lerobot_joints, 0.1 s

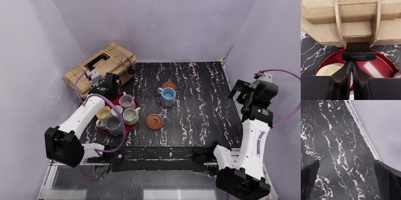R joints -27 50 53 -31 -1 0, 256 -435 252, 79 -39 -47, -45 -89 0, 91. L joints -17 76 60 -40 -52 -46, 318 330 190, 56 66 -51, 75 -66 -4, 0. Camera -125 23 852, 51 2 -86, 0 -100 -3
{"right_j1.pos": -26.8, "right_j2.pos": 49.7, "right_j3.pos": 52.9, "right_j4.pos": -31.4, "right_j5.pos": -0.6, "right_j6.pos": 0.1, "right_grip.pos": 99, "left_j1.pos": -16.8, "left_j2.pos": 76.1, "left_j3.pos": 60.2, "left_j4.pos": -39.6, "left_j5.pos": -52.4, "left_j6.pos": -46.1, "left_grip.pos": 0}

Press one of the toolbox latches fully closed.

{"right_j1.pos": -26.7, "right_j2.pos": 49.6, "right_j3.pos": 53.4, "right_j4.pos": -31.9, "right_j5.pos": -0.1, "right_j6.pos": 0.3, "right_grip.pos": 100, "left_j1.pos": -13.5, "left_j2.pos": 77.2, "left_j3.pos": 62.1, "left_j4.pos": -33.1, "left_j5.pos": -51.1, "left_j6.pos": -41.0, "left_grip.pos": 0}
